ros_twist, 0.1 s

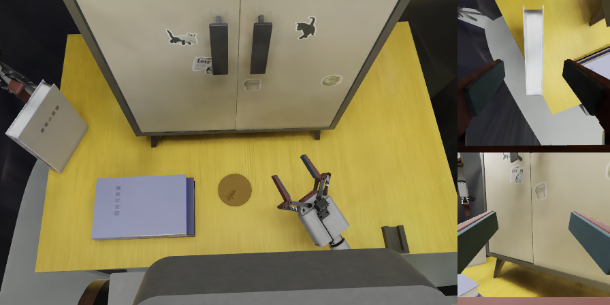R 342 -116 268, 78 51 36, 56 -83 -3, 77. L 518 505 327, 9 -4 -100, -41 -91 0, 67. Camera 50 29 1076, 38 -1 -93, -3 -100 0

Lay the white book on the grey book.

right_twist: {linear: {x: 0.000, y: 0.000, z: 0.000}, angular: {x: 0.00, y: 0.00, z: 0.00}}
right_gripper: {position: 0.078}
left_twist: {linear: {x: -0.003, y: -0.003, z: -0.136}, angular: {x: 0.00, y: 0.03, z: -0.01}}
left_gripper: {position: 0.066}
